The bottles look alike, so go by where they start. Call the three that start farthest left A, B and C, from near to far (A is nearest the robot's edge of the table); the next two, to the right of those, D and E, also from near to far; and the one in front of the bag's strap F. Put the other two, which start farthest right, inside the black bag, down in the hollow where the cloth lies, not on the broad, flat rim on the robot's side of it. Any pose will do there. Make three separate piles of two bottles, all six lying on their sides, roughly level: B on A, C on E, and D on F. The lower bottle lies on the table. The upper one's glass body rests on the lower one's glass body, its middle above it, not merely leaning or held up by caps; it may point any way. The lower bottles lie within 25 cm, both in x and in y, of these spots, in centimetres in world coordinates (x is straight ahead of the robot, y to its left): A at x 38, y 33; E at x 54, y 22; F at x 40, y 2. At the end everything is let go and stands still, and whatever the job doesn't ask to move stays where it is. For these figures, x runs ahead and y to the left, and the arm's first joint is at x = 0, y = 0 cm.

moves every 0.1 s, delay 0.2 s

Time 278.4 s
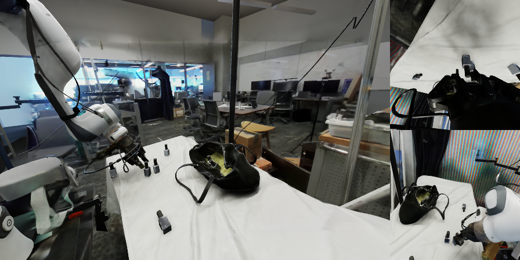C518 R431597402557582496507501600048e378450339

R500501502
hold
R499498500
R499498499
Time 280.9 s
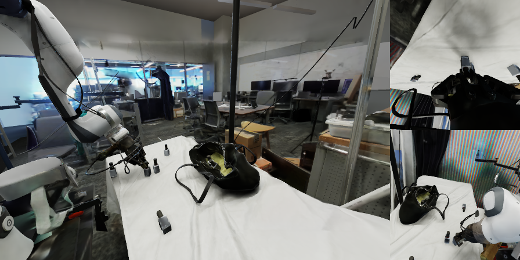C518 R432599403557582496507500600021e378451340

R500500501500500500484
R500500501500500500484
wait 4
R494493496
R487485492499499500490
R481477484492492504490
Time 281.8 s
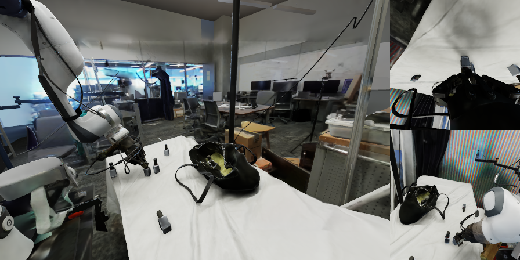C518 R432599403557582496507500600017e378451340

R476471476485484508490
R481470467479478512490
R487471460476474515490
R497478457475472516490
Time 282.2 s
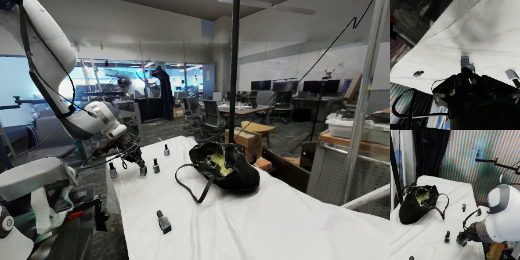C518 R427594400553584492498511599017e377449335

R503484457474471516490
R509490460474471516490
R511494463473471516490
R513498466473471517490
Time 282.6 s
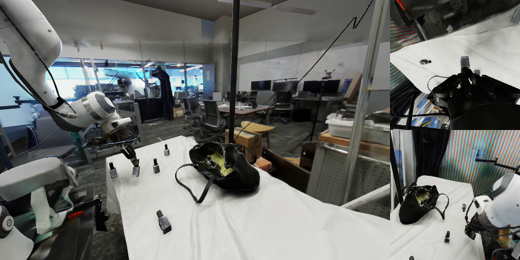C518 R426588389543589482467534588017e375445324

R515499469473471517490
R517500472473471516490
R519501474473471516490
R519505475473471515490
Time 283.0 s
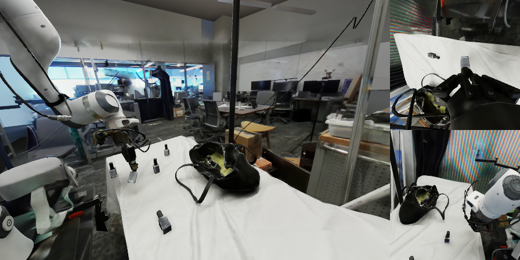C518 R429587378535588468437547562017e375445322

R520507476472472515490
R521509476472472515490
R522510476471472515490
R524510476471472515490
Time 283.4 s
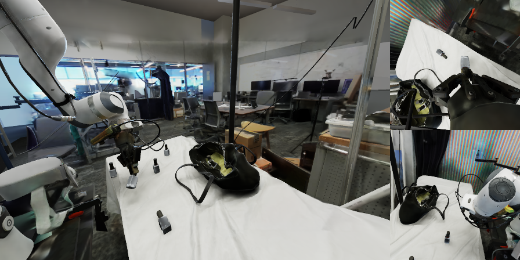C518 R433587369532583454415547525017e377445325

R527511475471471514490
R529511474472471513490
R530512473472470513490
R530513471473471513490
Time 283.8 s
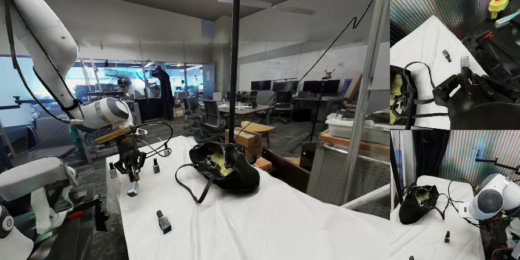C518 R437589360534574441406532487017e379448332

R529513471474473512490
R526512475479478509490
R522510478483483507490
R516507486490489504490
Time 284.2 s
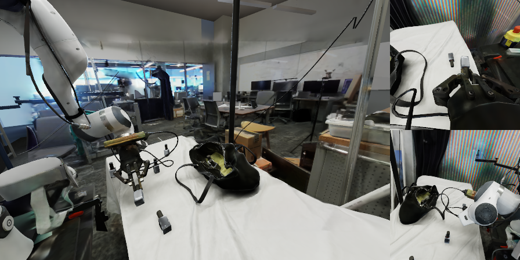C518 R443593351541562434412510454017e382451338

R512503493495493501490
R510501497498496499490
R508499499499498498490
R508499499
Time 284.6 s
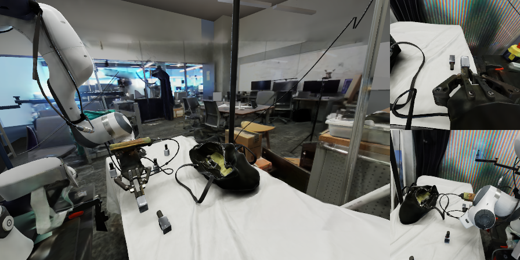C518 R446595347545558432417499444017e384453341

R508500499
R507500500
R504501500
R502501501
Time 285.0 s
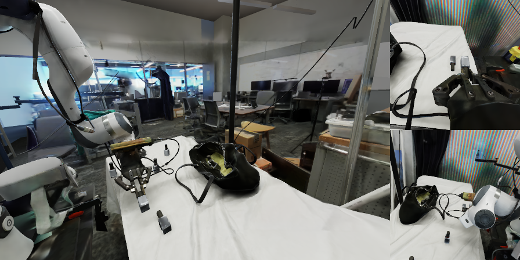C518 R447595347546557432418498443017e384453341

R501501502
R500501503
R500501503
R500501502
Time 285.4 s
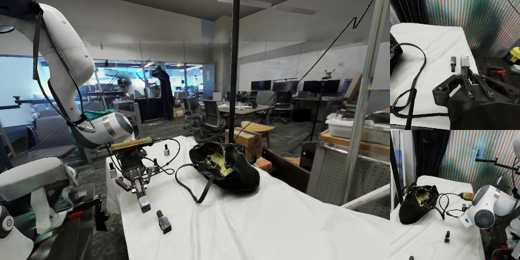C518 R448595346546556432418499443017e385453342

hold
hold
hold
hold
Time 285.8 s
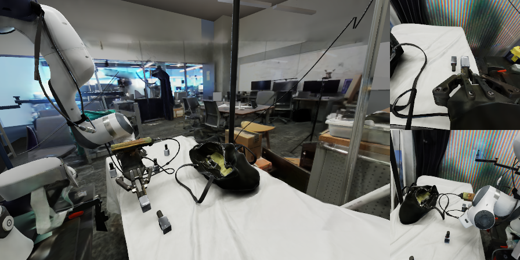C518 R448595347547556432418500443017e385453342

R511500495
R523500489
R534501483
R540502480
R538509480
R535516482501500503490
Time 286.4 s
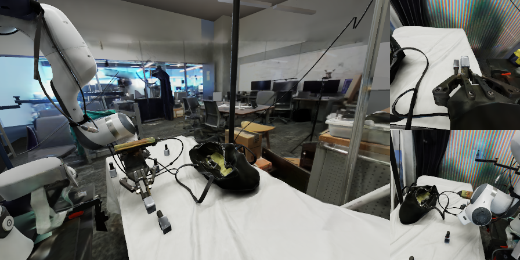C518 R455594344548555432418501443017e386454342

R523521489500499503490
R513523495500499503490
R505522500500499503490
R502520502
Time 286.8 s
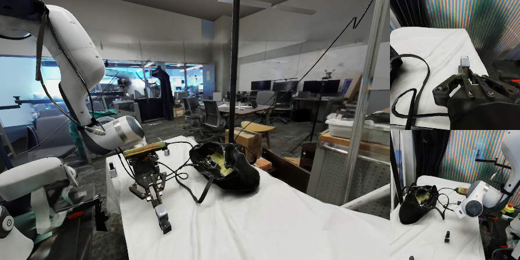C518 R464597338547556432417502444017e391456343

R501515502
R501509501
R500506501
R500503501
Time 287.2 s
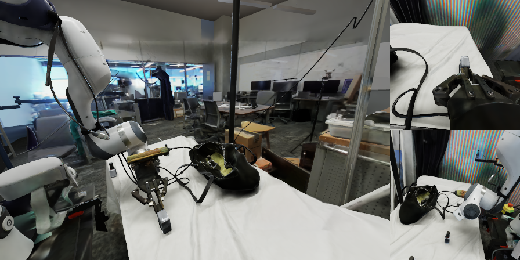C518 R465602338547556432418500443017e393459347

R500503501
R500503501
R499502501
hold
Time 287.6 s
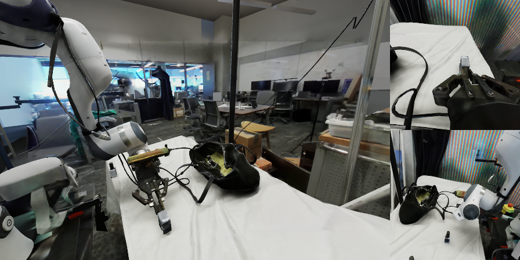C518 R465602338547556432418500443017e394459347

hold
hold
hold
hold
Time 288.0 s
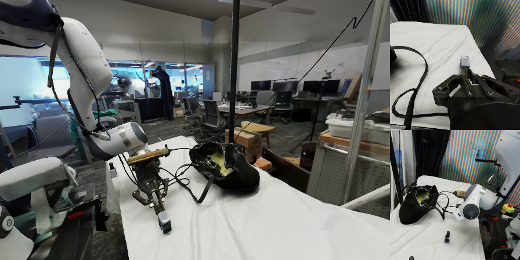C518 R465603338547557432418500443017e394459347

R499500500500500500540
R499500500500500500540
R499500500500500500540
R500499500500500500539
